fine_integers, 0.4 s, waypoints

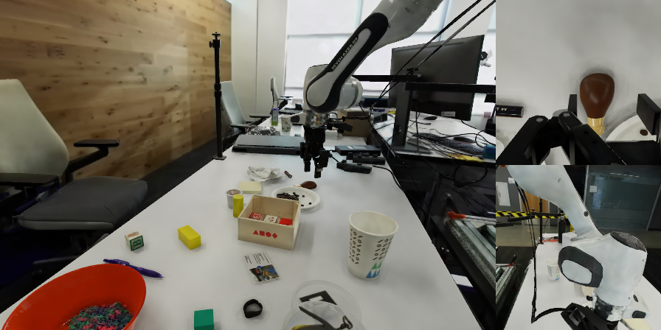R 476 -306 56, -3 0 -100, -58 81 2, 62. Camera 447 580 384, 27 -90 -33, -96 -28 1
47561,-30614,5573,9524,-29641,-190,6189

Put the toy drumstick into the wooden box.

48173,-30612,1364,9592,-29856,-127,6222
